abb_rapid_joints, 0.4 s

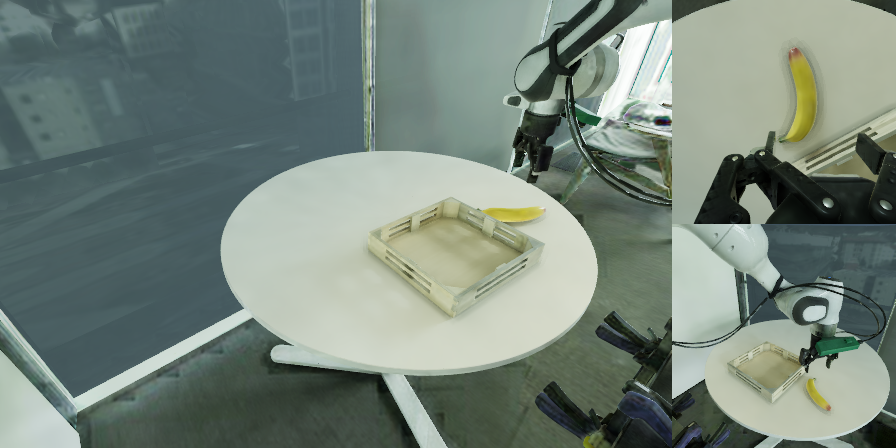R joints -21 40 -7 -96 8 136 -82, 609 -319 141, 2 -1 -100, -78 63 -2, 87. Camera 231 554 563, 68 -48 -56, -60 -80 -4
MoveAbsJ [-21.3,40.0,-7.5,-96.0,7.7,136.5,-81.8], vmax, fine, tool0;
g_MoveTo 87.5;

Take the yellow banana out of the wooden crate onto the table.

MoveAbsJ [-21.0,40.3,-7.8,-95.8,7.2,135.1,-80.9], vmax, fine, tool0;
g_MoveTo 88.2;
